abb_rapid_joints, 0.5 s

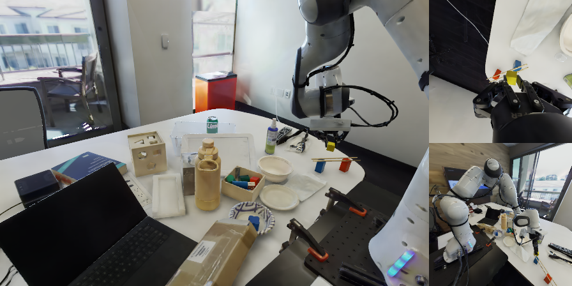R joints 2 46 -42 -127 31 167 10, 365 -440 162, -12 -34 -93, 92 31 -23, 32. Camera 29 524 632, 65 -59 -47, -66 -75 3
MoveAbsJ [2.3,45.9,-41.5,-127.0,31.5,167.1,9.6], vmax, fine, tool0;
g_MoveTo 32.0;

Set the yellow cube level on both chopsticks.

MoveAbsJ [1.9,57.6,-45.5,-116.5,32.8,161.1,21.8], vmax, fine, tool0;
g_MoveTo 0.0;
